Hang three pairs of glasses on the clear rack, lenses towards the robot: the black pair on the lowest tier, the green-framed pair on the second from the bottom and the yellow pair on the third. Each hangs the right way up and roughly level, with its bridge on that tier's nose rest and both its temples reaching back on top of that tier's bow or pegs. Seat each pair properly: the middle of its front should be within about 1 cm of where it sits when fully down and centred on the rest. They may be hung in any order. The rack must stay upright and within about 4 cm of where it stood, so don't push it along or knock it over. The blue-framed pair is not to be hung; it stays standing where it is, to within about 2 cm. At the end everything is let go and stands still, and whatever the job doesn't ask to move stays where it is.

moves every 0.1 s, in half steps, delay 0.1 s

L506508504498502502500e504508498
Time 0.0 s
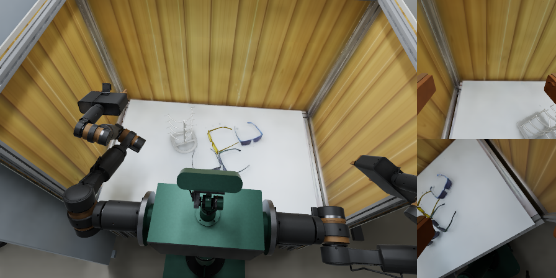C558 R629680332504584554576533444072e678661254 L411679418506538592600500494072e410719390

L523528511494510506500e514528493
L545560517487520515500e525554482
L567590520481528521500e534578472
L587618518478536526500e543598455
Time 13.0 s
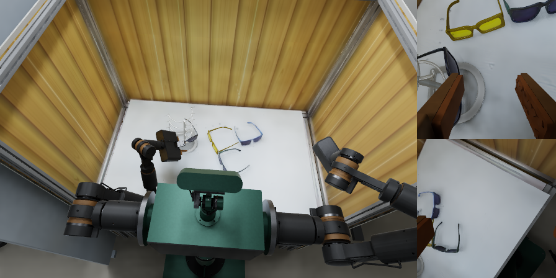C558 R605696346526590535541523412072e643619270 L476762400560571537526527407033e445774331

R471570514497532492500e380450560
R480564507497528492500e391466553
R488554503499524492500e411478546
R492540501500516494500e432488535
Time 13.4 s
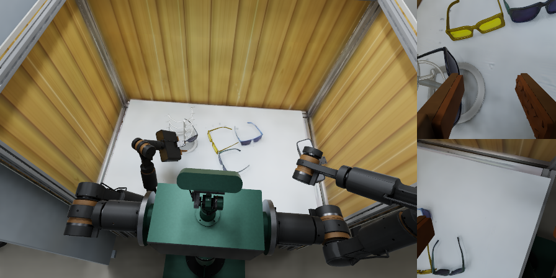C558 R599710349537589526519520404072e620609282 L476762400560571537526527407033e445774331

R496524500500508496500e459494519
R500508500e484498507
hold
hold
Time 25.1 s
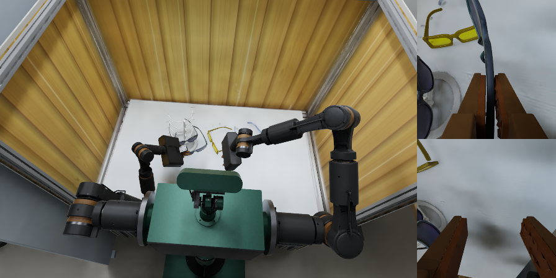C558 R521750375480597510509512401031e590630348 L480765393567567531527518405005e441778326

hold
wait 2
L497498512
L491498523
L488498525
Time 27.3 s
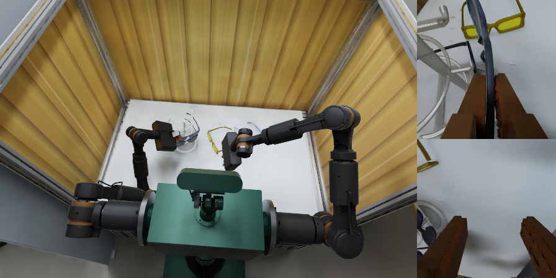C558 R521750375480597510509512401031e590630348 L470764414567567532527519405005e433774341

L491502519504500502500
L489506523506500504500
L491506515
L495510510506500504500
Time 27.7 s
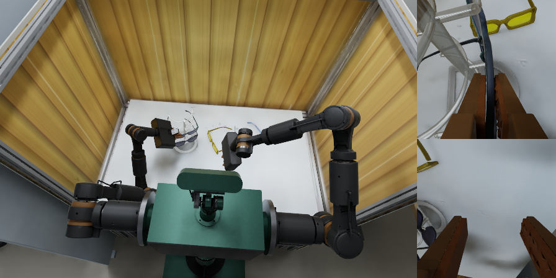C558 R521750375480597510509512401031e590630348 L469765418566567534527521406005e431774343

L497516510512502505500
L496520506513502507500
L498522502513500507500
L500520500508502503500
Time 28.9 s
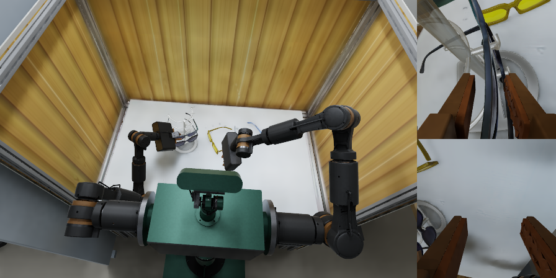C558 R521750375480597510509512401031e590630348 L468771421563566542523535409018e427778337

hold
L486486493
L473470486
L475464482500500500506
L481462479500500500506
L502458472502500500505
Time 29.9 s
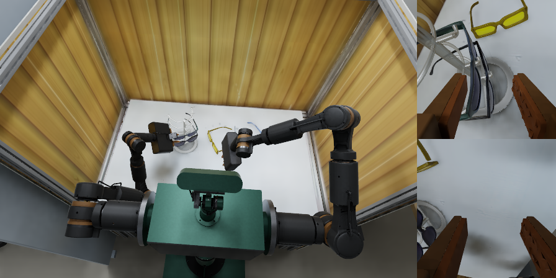C558 R521750375480597510509512401031e590630348 L468756409561567542523536409030e432775341

L549456457
L536468468
L525478478
L511490489
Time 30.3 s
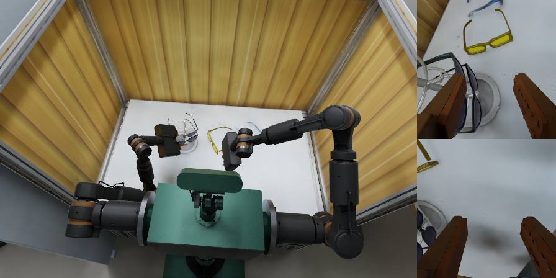C558 R521750375480597510509512401031e590630348 L477749400562567542523536409030e440772342

L504498498
hold
hold
R499510508498510502500e496506504
R494536528492532507500e477520516
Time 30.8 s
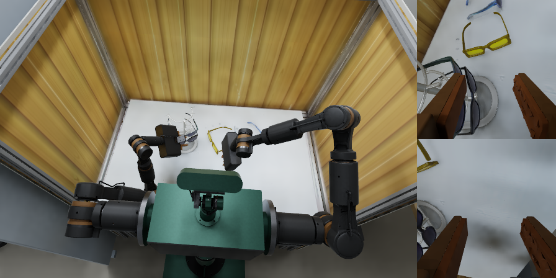C558 R521751375480597510508512401031e589631349 L478748400562566542522536409030e441771342

R490564557487558509500e456538527
R488586585487578513500e438556534
R485596607491586517500e428566535
R486592619495588518500e426574531
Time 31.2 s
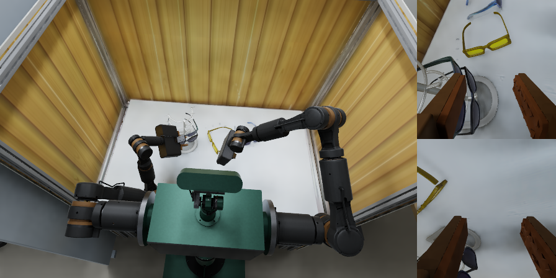C558 R518765390476596512459501409031e579639354 L478748400562566542522536409030e441771342

R486578619501582520500e429572523
R483560609507568522500e437566514
R484540587507550518500e452552507
R491522551505528510500e472532504
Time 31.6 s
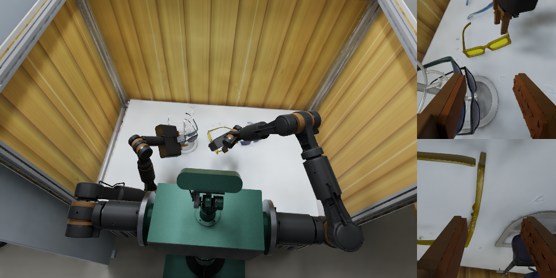C558 R515780415472591529416491447031e566653359 L478748400562566542522536409030e441771342

R495508516502510504500e490512501
hold
hold
hold
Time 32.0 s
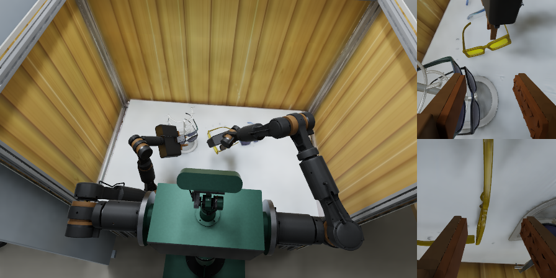C558 R514782419472590533412489455031e563657359 L478748400562566542522536409030e441771342

hold
R500512500
R500524498
R502528498
R502516498
R500516498500502500492
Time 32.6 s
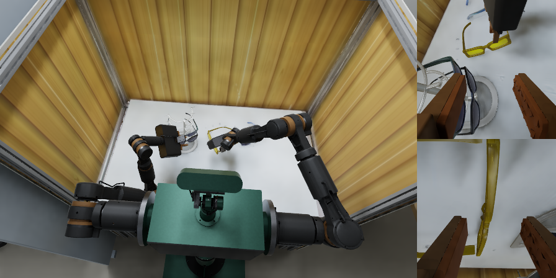C558 R514786419472590533412489454031e561660360 L478748400562566542522536409030e441771342

R500524498500502500492
R500524498
R500522498498502500493
R500522500500502500493
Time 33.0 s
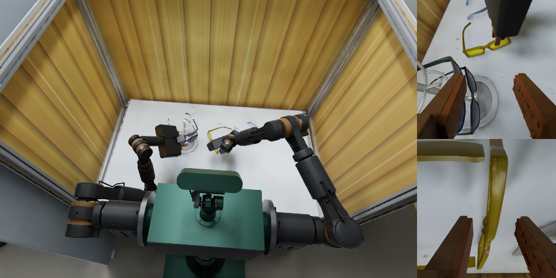C558 R514791419472590533411489455023e560663361 L478748400562566542522536409030e441771342

R500516500500500500495
R500510498
R500504500500500500488
R500502500500500500489
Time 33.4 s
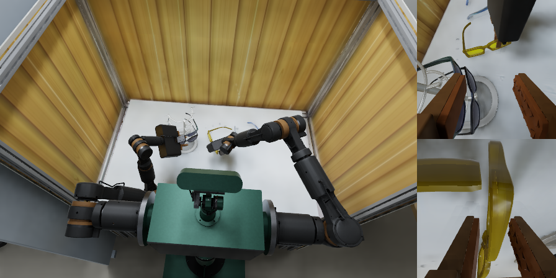C558 R514794419472590533411489456013e559665361 L478748400562566542522536409030e441771342

hold
hold
hold
hold
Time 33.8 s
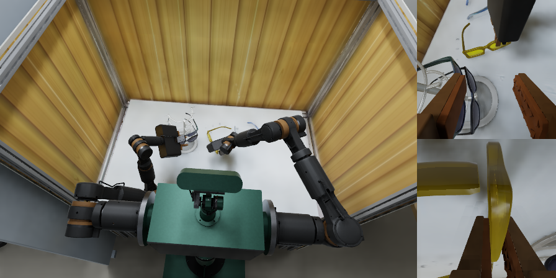C558 R514794419472590533411489456006e559665361 L478748400562566542522536409030e441771342

R490496503500500500505
R480494507
R482476507
R488460503
R494444502
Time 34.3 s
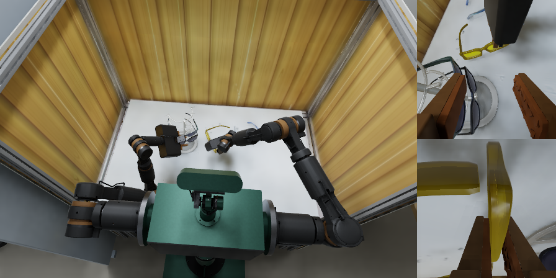C558 R511791420472590533411489456006e559664361 L478748400562566542522536409030e441771342

R498434502
R500446504
R500464502
R500484500
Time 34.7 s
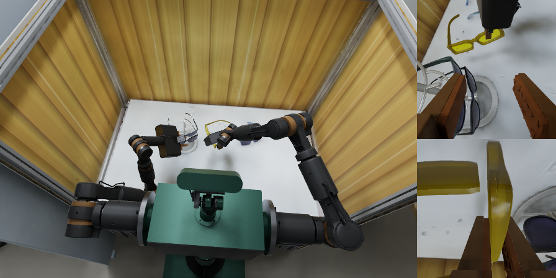C558 R510779420472590533411488456006e561656358 L478748400562566542522536409030e441771342

hold
hold
hold
R503502490500494498500e506498502
R507504461496476494500e527492508
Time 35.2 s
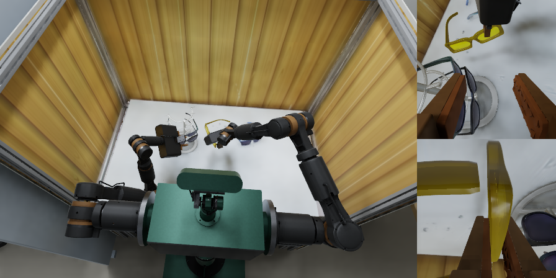C558 R510778419472590533411489455006e563655358 L478748400562566542522536409030e441771342

R511504429493454488500e549484517
R510494407495436488500e570480521
R503476392498424494500e584476521
R495458390502418500500e591476516
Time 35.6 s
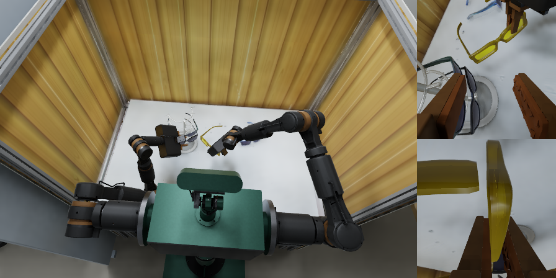C558 R512777403469593518436494423006e574651361 L478748400562566542522536409030e441771342

R487444401508418503500e589480512
R487436419513428507500e583484507
R488442441513444509500e566488504
R494464466509466507500e540492499
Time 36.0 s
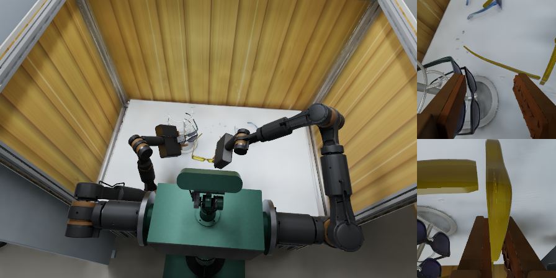C558 R510766382460592504490500400006e591647364 L478748400562566542522536409030e441771342

R497486488504488502500e514498499
hold
hold
hold
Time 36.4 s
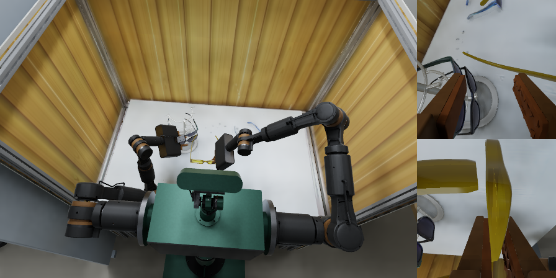C558 R509762380459591503501503400006e595647364 L478748400562566542522536409030e441771342

hold
L509502491496504500500e502498502
L530512472486516501500e506492506
L551522449474526504500e513486509
L554526432468532508500e517482513
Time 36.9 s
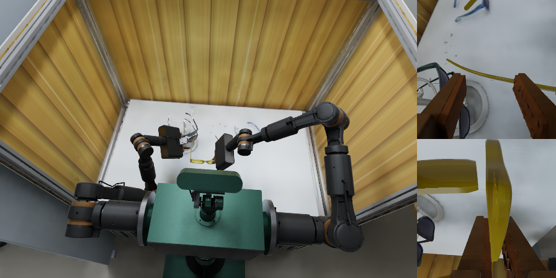C558 R509762380459591503501503400006e595647364 L482750395564570531514529405030e442770342

L547522427469534510500e517480515
L532512440474528508500e515482513
L517504461484518505500e511488507
L507502486494508502500e504494504
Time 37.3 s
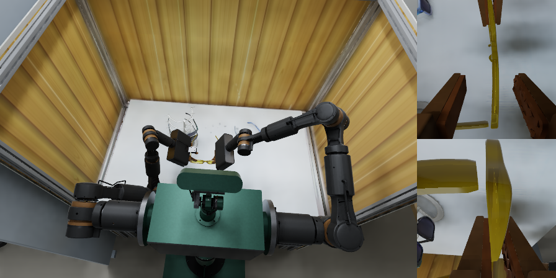C558 R509762380459591503501503400006e595647364 L491754381563577501491508401030e445767345

hold
hold
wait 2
L502512502498500500495
L502524504498500500495
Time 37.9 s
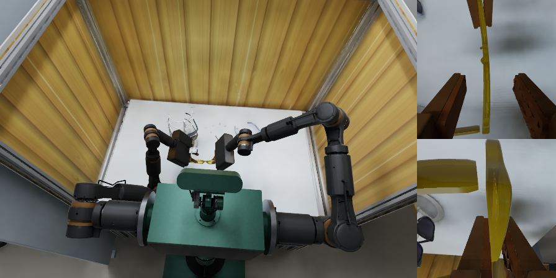C558 R509762380459591503501503400006e595647364 L492754380563578498490506401029e445767345

L502528502
L502520502
L500522500498500500491
L502526500498500500492
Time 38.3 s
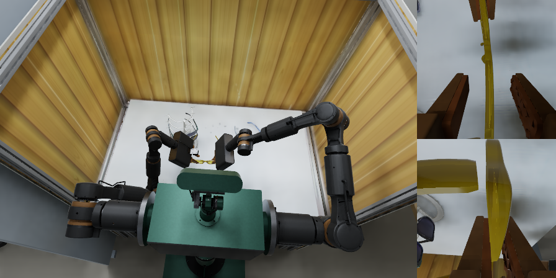C558 R509762380459591503501503400006e595647364 L492759380563577497489505401024e443769343

L500518500
L498510500
L500510500
L500506500500500500486
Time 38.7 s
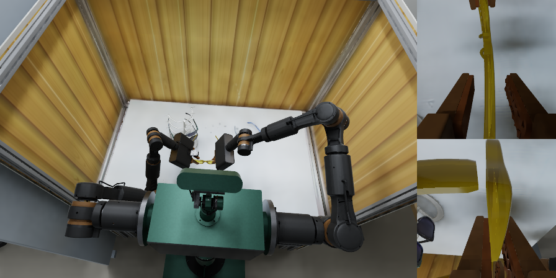C558 R509762380459591503501503400006e595647364 L492762380563578497489504401020e442771341

L500502500500500500486
L500500500500500500495
hold
hold
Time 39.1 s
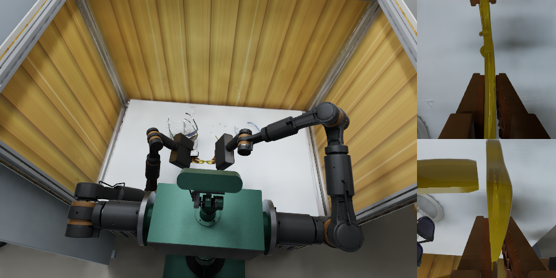C558 R509762380459591502501503400006e595647364 L492763380563578497490504401006e441771341

hold
R502498500500500500515 L500500500500500500506
R502496500500500500515
R506488500500500500510
R510482499
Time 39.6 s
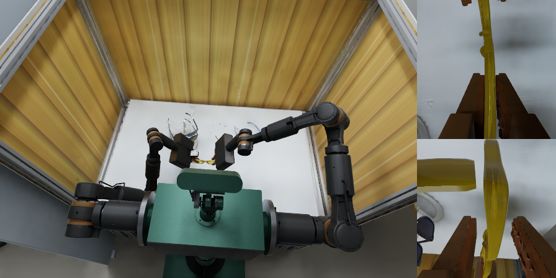C558 R510762380459591502501503400020e596646364 L492763380563578497490504401006e441771341

R510476499
R510474499
R506486502
R506486500
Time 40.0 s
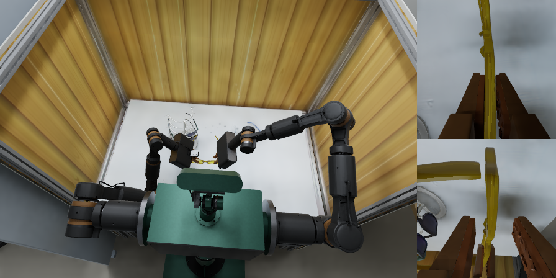C558 R512757380459591503501503400021e600644362 L492763380563578497490504401006e441771341

R510478499
R506484502
R514482497500500500507 L505490490
R526470492500500500507 L509478479
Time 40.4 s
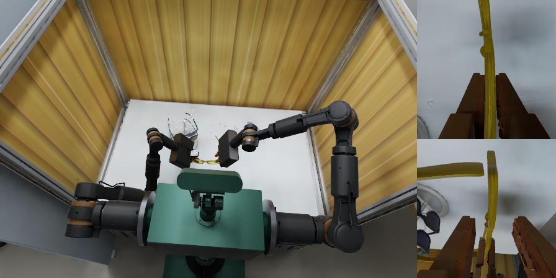C558 R514754379459591502501503400024e603643361 L492763380563578497489504401006e442771341

R536456492500500502506 L512468469
R543448487 L517462461
R536456492 L514468469
R526468496 L511476477
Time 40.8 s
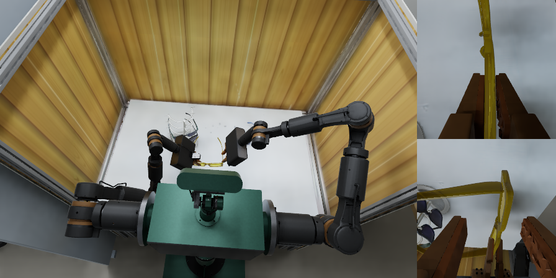C558 R521745377458591502501503400032e613639357 L495756373563578497489505401006e447769341

R514484497 L505488488
R504494500 L502496498
hold
hold
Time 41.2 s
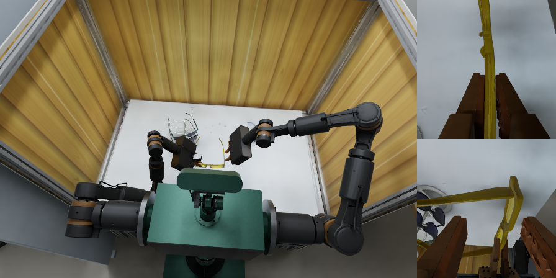C558 R524742376458591502501503400032e617638355 L496754371563578497489505401006e449767341

hold
L483494523500484502500e493498509
L441478574500448504500e482492533
L411460604502424502500e473484550
L425462581504438498500e479486542
L468482532502476498500e489494517
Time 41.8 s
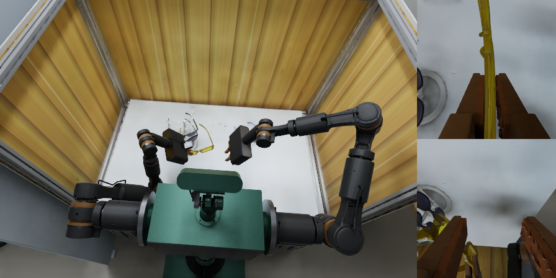C558 R524742376458591502501503400032e617638355 L483748386558578521529505404006e446765347

L494496504
hold
hold
hold
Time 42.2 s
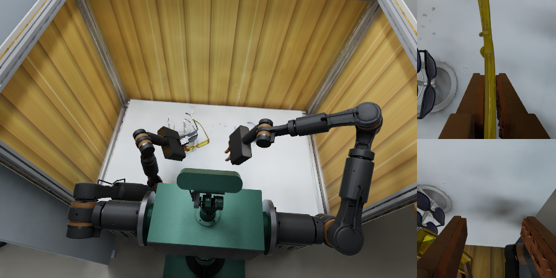C558 R524742376458591502501503400032e617638355 L481747389557578525534505406006e445764349

L497504512
L491508521500502502500
L487510523498502504500
L490510525
L495506514
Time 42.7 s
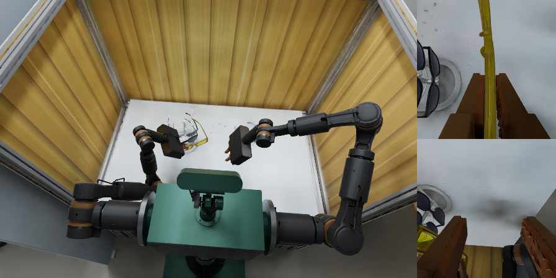C558 R524742376458591502501503400032e617638355 L479749393556579524534504406006e443764350

L493502514
L489500523500502502500
L488500525
L488500525
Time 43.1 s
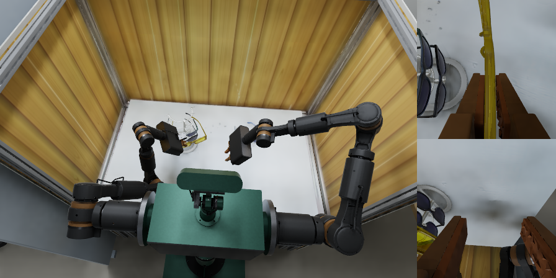C558 R524742376458591502501503400032e617638355 L477749397556580523533505406006e441764352

L491502521
L491500521
L489500523
L490500525
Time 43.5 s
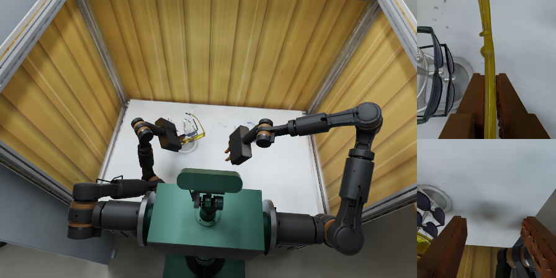C558 R524742376458591502501503400032e617638355 L475750402556580523533505406006e439763355

L488500527
L489498523
L489500521
L490500525
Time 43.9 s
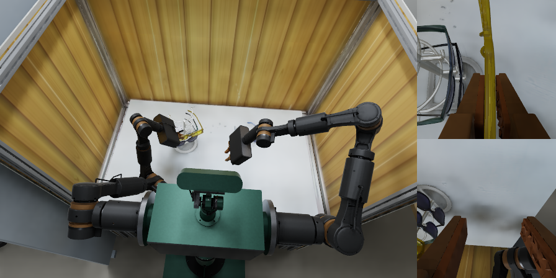C558 R524742376458591502501503400032e617638355 L473750407556580523533505406006e436762357

L490500525
L488500525
L491500519
L491500519502500502500
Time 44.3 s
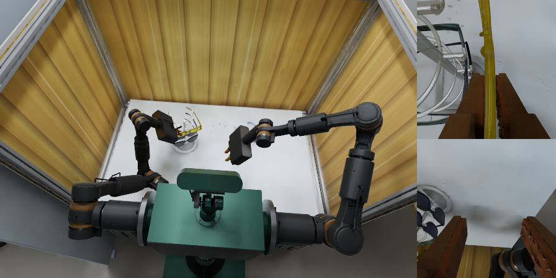C558 R524742376458591502501503400032e617638355 L471750412556580523533505406006e434761360

L489502523
L490504525504500502500
L493502514
L493508511504500502500
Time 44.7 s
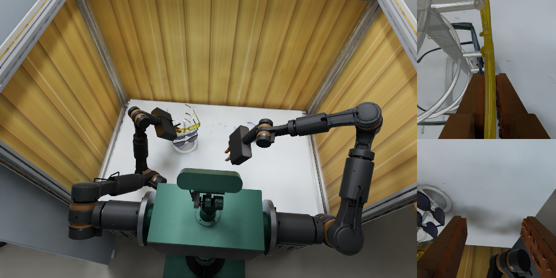C558 R524742376458591502501503400032e617638355 L469750416555580525533507406006e431761361

L493514516510500503500
L495520510512500505500
L496524504513500507500
L498524500510500505500
